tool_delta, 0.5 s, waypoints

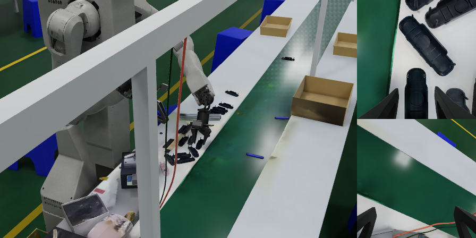R -53 851 1488, 71 61 -34, -8 -40 -91, 89. L 100 1142 1784, -15 88 -44, -95 0 31, 42. Camera 1169, 0 49 87, 100 0 0

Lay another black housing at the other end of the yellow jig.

R500500500500500500499 L499498505500500500479
